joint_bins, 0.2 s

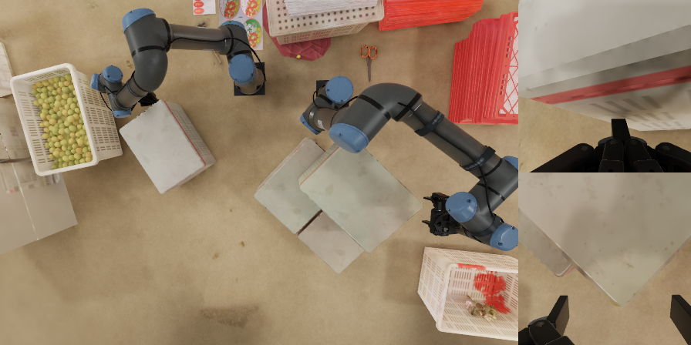R joints -220 -104 -68 -109 81 140, -399 -620 518, -6 24 -97, 97 23 0, 87. L joints -345 -130 -89 -91 114 -109, -211 670 154, -9 -70 -70, -63 59 -51, 0. Camera -242 -56 1617, -15 8 -99, 21 -97 -11

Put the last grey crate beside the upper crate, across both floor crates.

128 128 128 128 128 128 254 128 131 122 133 130 131 0
